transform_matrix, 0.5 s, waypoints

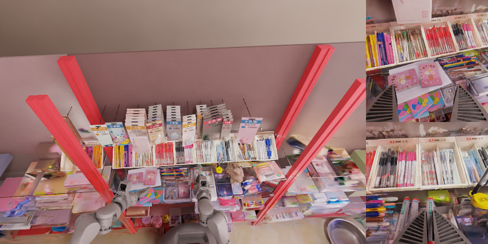R 552 -68 278, 85 -4 -52, -5 -100 -1, 9. L 460 301 377, 72 -20 -67, -27 -96 0, 118. Camera -50 49 1421, 69 -2 -72, -5 -100 -2
right matrix: 0.517 -0.050 0.854 0.552 -0.037 -0.999 -0.036 -0.068 0.855 -0.013 -0.518 0.278; gripper: 0.009
left matrix: 0.645 -0.268 0.716 0.460 -0.182 -0.963 -0.197 0.301 0.743 -0.003 -0.670 0.377; gripper: 0.118

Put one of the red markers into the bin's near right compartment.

right matrix: 0.527 -0.055 0.848 0.538 -0.031 -0.998 -0.046 -0.073 0.849 -0.002 -0.528 0.311; gripper: 0.005
left matrix: 0.645 -0.266 0.716 0.460 -0.181 -0.964 -0.196 0.301 0.742 -0.003 -0.670 0.377; gripper: 0.119
